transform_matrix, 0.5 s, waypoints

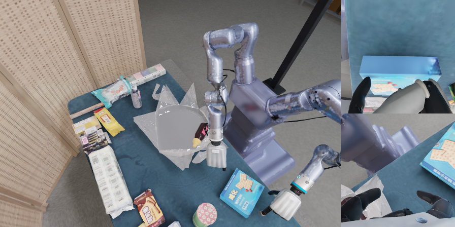R 281 142 143, -68 -3 -73, 36 85 -38, 55, tips -17 93 123, -37 140 139, -36 84 91, -54 79 83, -68 78 71. L 218 382 73, 21 -52 -83, 92 39 -1, 88, tips 20 78 135, 30 155 142, 30 73 86, 44 80 72, 60 82 59. Camera 666 343 1007, -27 -51 -82, -88 48 0
right matrix: -0.637 0.364 -0.679 0.281 0.523 0.852 -0.035 0.142 0.566 -0.377 -0.733 0.143; gripper: 0.055; thumb: -0.017 0.093 0.123; index: -0.037 0.140 0.139; middle: -0.036 0.084 0.091; ring: -0.054 0.079 0.083; little: -0.068 0.078 0.071
left matrix: -0.330 0.919 0.213 0.218 0.756 0.393 -0.523 0.382 -0.565 -0.012 -0.825 0.073; gripper: 0.088; thumb: 0.020 0.078 0.135; index: 0.030 0.155 0.142; middle: 0.030 0.073 0.086; ring: 0.044 0.080 0.072; little: 0.060 0.082 0.059

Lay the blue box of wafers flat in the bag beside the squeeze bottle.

right matrix: -0.453 0.447 -0.772 0.272 0.695 0.719 0.008 0.171 0.558 -0.533 -0.636 0.106; gripper: 0.062
left matrix: -0.328 0.920 0.217 0.219 0.759 0.393 -0.519 0.383 -0.563 -0.006 -0.827 0.074; gripper: 0.094; thumb: 0.020 0.079 0.135
